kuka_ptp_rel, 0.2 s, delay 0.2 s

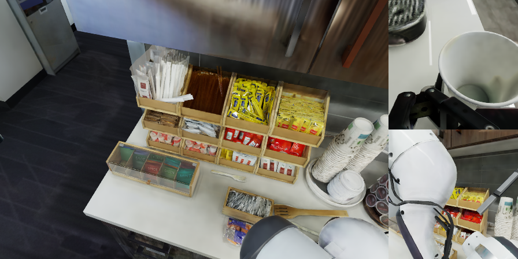R joints -18 39 -26 -109 -88 148 -43, 453 -547 70, -7 -84 -54, -100 7 1, 88. Camera 128 22 947, 60 22 -77, 35 -94 1

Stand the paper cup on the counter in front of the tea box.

PTP_REL {A1 -0.02, A2 -0.01, A3 -0.06, A4 -0.02, A5 -0.32, A6 0.22, A7 0.08}
GRIP(82.7)
